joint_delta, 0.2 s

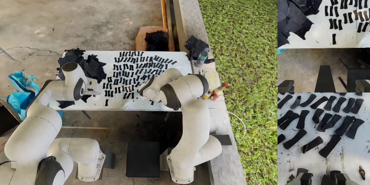R joints 20 34 4 -132 45 191 19, 534 -162 48, 38 5 -92, 4 -100 -4, 30. L joints 0 -38 -1 -159 1 120 44, 325 305 306, -2 1 -100, 0 -100 -1, 78. Camera -100 -32 1159, 47 2 -89, 2 -100 -1

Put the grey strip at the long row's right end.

R585520471514538501552502 L500500500500500500500501
